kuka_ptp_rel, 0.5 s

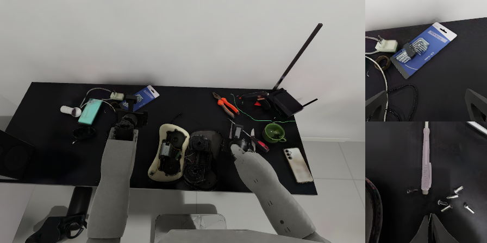R joints 5 -17 22 89 -56 -40 -47, 487 -189 27, 42 -9 -90, -24 -97 -1, 4. L joints -6 9 -1 -97 -1 39 0, 596 283 174, 79 7 -61, -3 -99 -16, 89. Torso joints -65. Base. Camera 161 61 893, 47 0 -88, 0 -100 0

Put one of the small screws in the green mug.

R: PTP_REL {A1 2.17, A2 -9.37, A3 0.28, A4 8.59, A5 1.79, A6 0.12, A7 8.61}
R: GRIP(1.8)
